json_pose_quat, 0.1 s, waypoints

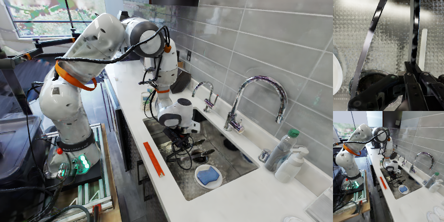R 512 -4 64, 9 0 -100, -19 98 -2, 7. Camera 127 -585 811, 34 75 -57, 92 -38 5
{"arm": {"position": [0.512, -0.004, 0.064], "rotation": [0.043, -0.095, 0.994, -0.003], "gripper": 0.007}}

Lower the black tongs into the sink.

{"arm": {"position": [0.523, -0.001, 0.046], "rotation": [0.049, -0.101, 0.994, 0.007], "gripper": 0.000}}
